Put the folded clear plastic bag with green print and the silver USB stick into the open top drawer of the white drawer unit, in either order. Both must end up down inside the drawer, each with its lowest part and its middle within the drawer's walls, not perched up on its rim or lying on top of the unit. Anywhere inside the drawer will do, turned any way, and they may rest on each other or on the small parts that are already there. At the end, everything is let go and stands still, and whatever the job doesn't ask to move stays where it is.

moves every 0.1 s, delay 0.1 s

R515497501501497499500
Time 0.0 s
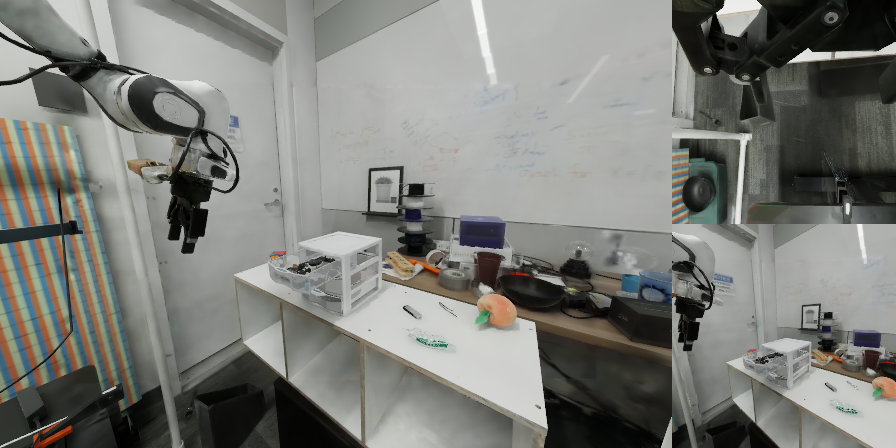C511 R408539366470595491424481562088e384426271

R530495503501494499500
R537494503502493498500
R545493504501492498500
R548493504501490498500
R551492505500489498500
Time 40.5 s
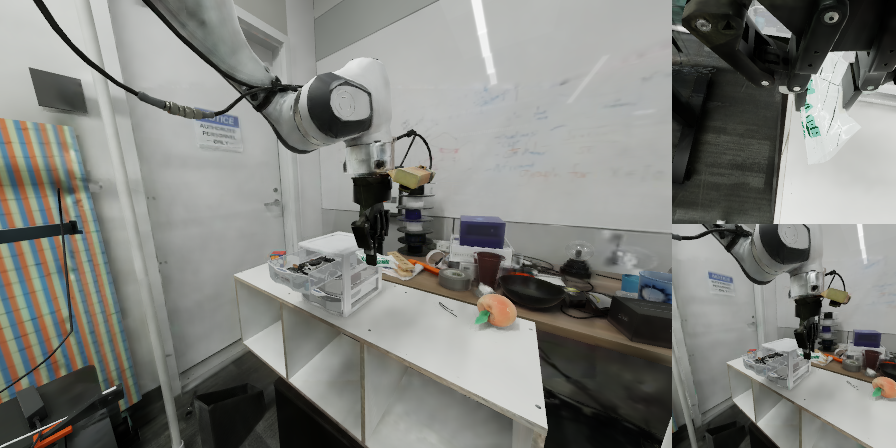C511 R513543356506600505445507416032e418436290

R464485512503504501490
R464487515503504500490
R460487520503505500490
R469489518503504499490
R468491521503504499490
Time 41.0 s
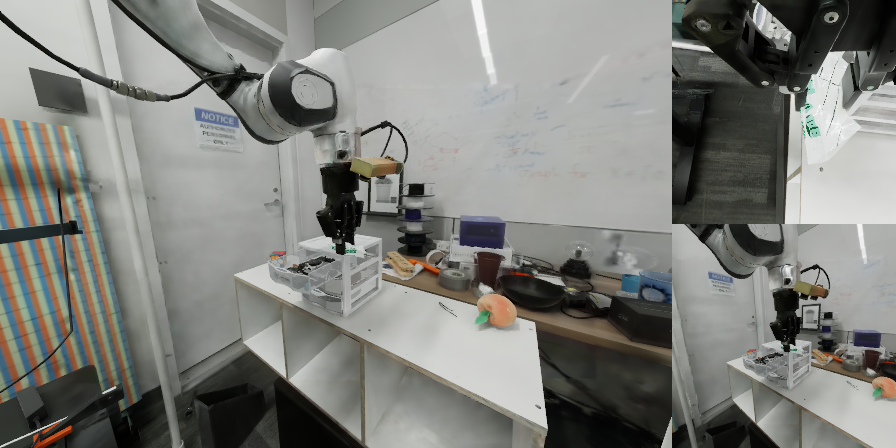C511 R499539360506600506441508420032e408431286

R467495523504504498490
R463498526504504498490
R471498522503503499490
R471502523503503499490
R474504523503503499490
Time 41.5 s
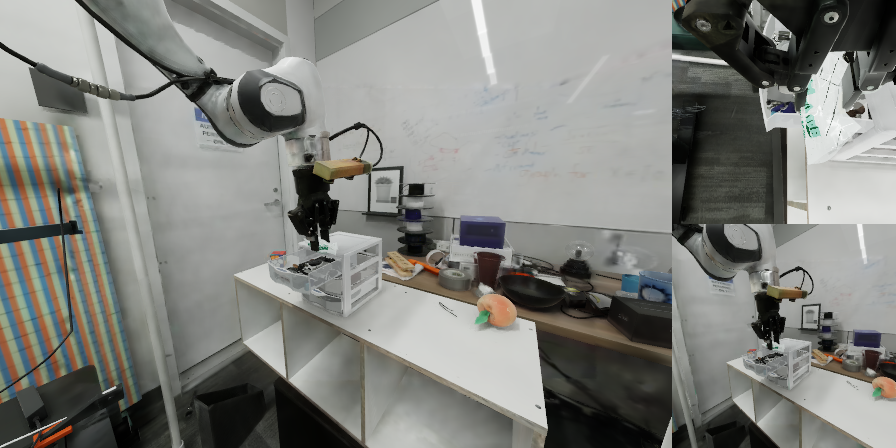C511 R487540367507599508437510423032e403429285

R475507524503503498490
R477506524502503498490
R485502518
R490501516
R495501513
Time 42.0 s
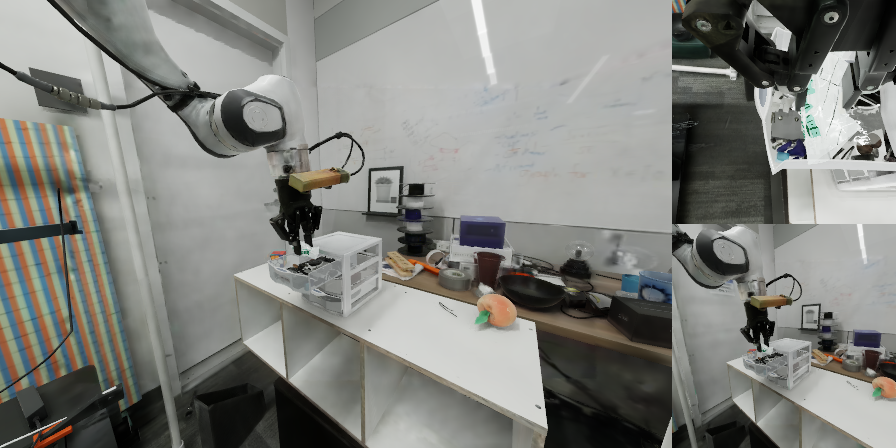C511 R477544373508599509434512426032e400429285

R496501513
R496501513
R497501514
R498501514
R499501514
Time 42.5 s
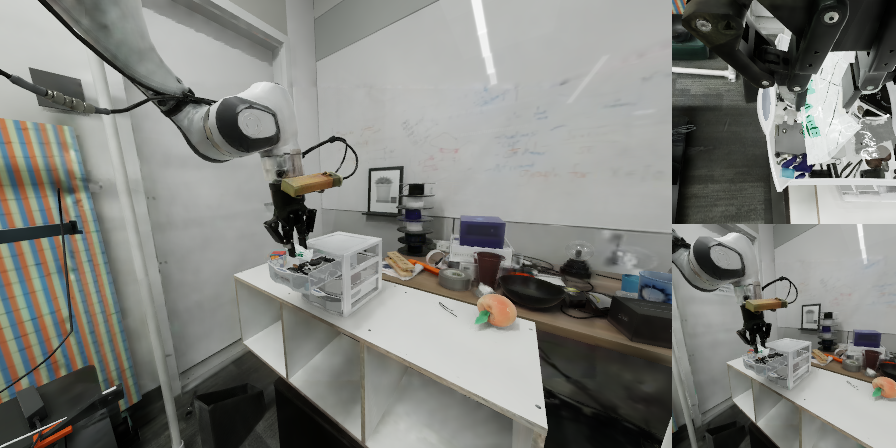C511 R474545374508599509434512426032e400429285

R500502514
R501501513
R503500512
R505500511
R506499511
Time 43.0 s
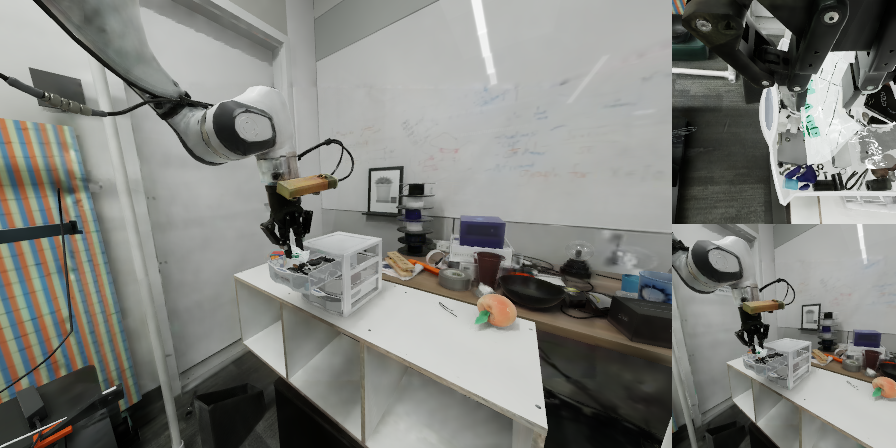C511 R472546375508599510434513426031e400429286

R506499511
R506499510
R506499509
R506499506
R505500504
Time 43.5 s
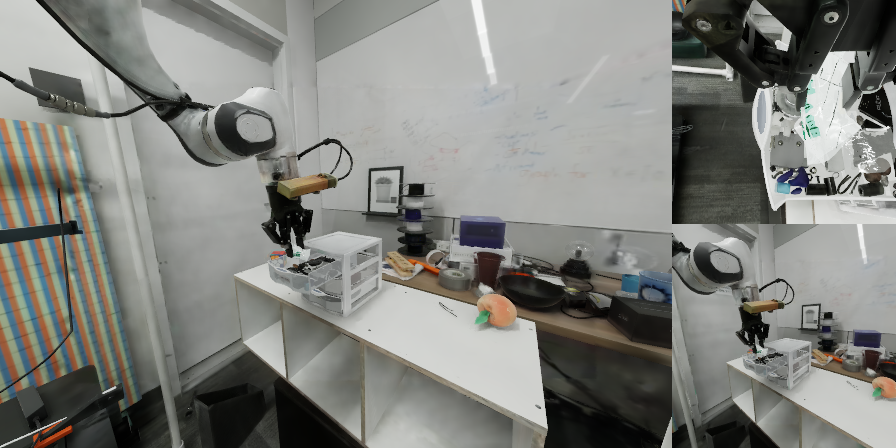C511 R473546378510599510435514425031e400429287

R503500501
hold
R500499498
R499499497
R498499497
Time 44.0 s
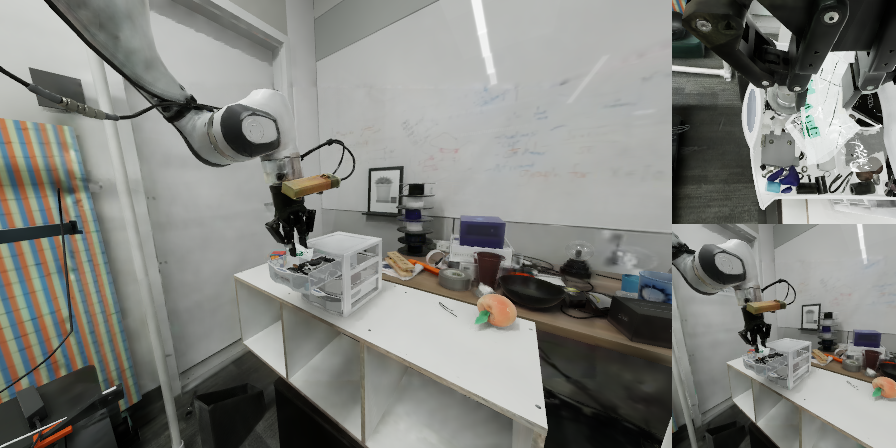C511 R474546379510599510435514426031e402430288

R498499497
R498499498
R498499497
R498499497
R498499497
R498499498
R499499498
R499498498
R499498499
R499498499
hold
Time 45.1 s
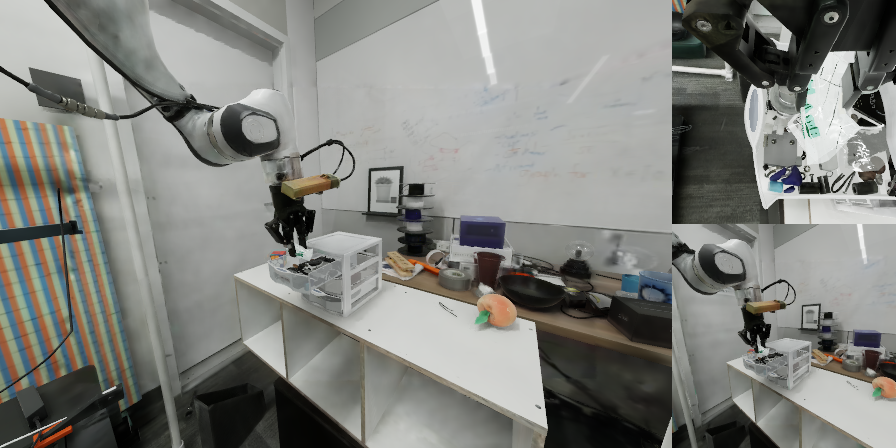C511 R474546378509599510435513425031e402430287

hold
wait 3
R500510500
R501518501
R502523502
R504525505
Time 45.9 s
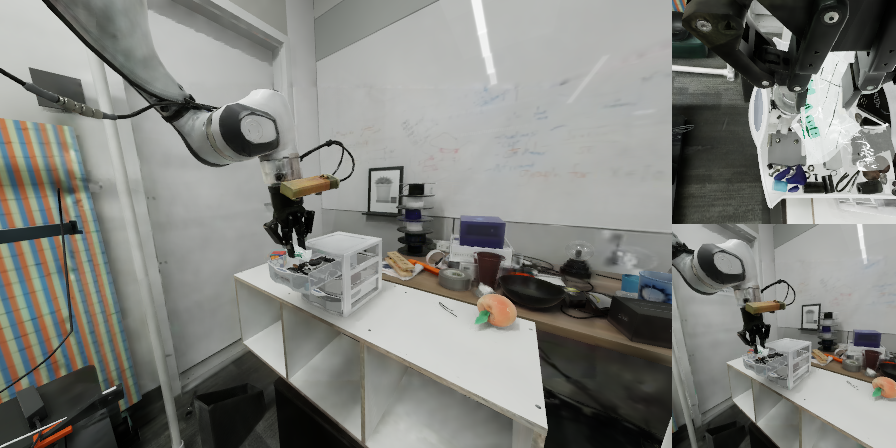C511 R473548377508599508435512425031e402430288

R506522508
R507520509
R507518509
R507517509
R507517508
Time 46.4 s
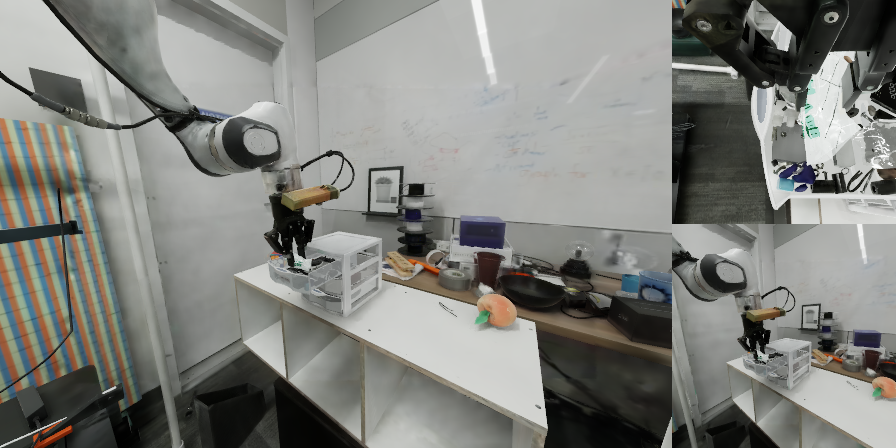C511 R473553377508599508435511424031e404431290

R507517508
R507516508
R507513507503501499490
R507510507503501499490
R507508507502501499490
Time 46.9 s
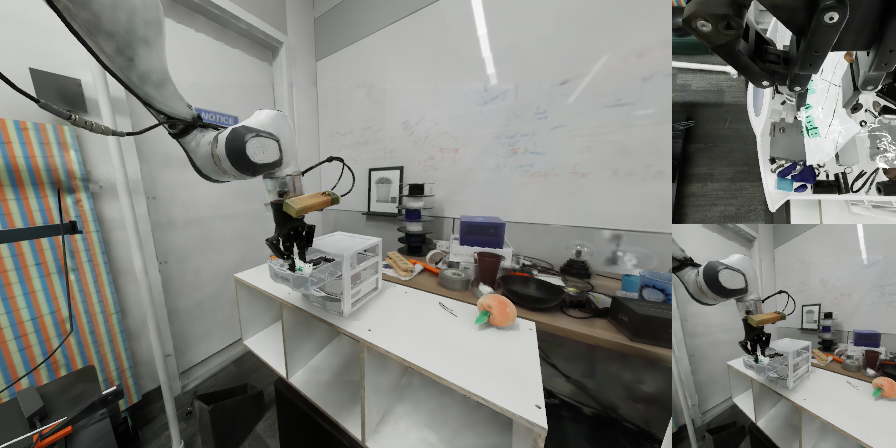C511 R473556378508599508436511424031e405432291

R506507506
R506507507
R506507507
R505506506
R504505504
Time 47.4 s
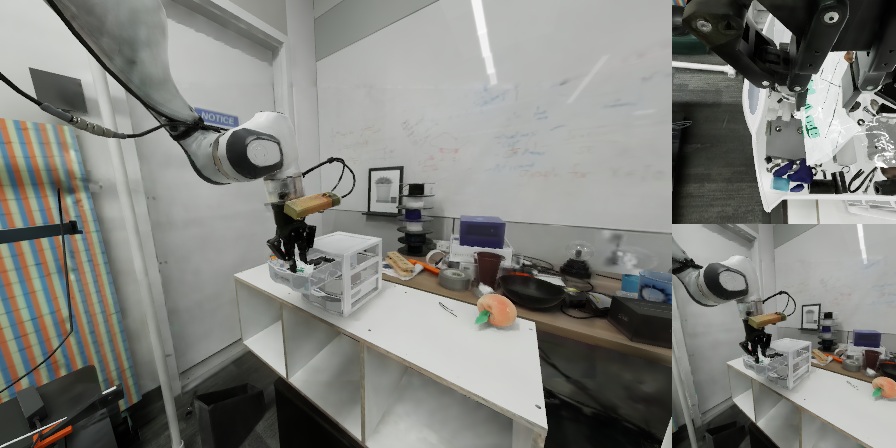C511 R474557379508599509436513425031e406432292

R503502503
R503501502
R502499502
R501498501
R500498501
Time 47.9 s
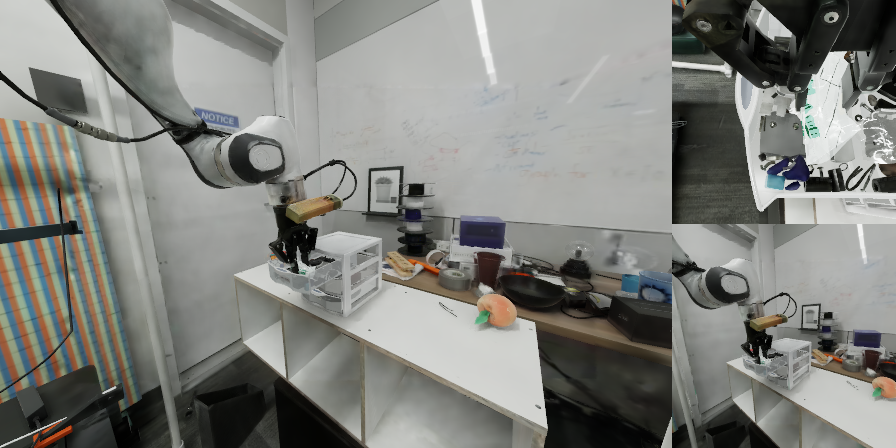C511 R475558379509599510435513425031e407432292

hold
hold
R499499500500500500514
R499500500500500500513
R499500500500500500513
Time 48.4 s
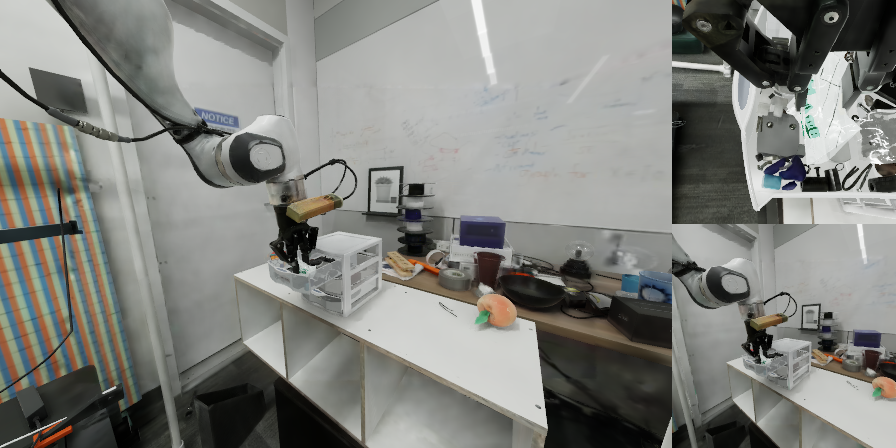C511 R475558379509599510435514425037e407432292

R499500500500500500506
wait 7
R498490498
R497481497
R496465495
R494451493
